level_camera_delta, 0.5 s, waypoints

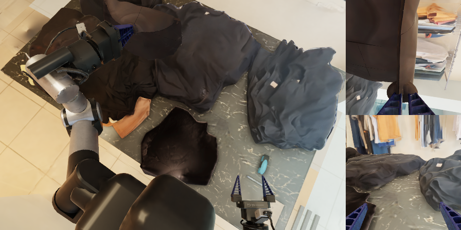R 305 836 15, 1 -5 100, 100 3 -1, 95. L -124 515 454, 62 19 76, 7 -98 19, 10. Camera 981, 0 95 31, 100 0 0

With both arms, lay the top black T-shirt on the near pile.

R384454600525467502489 L599490371496571502490
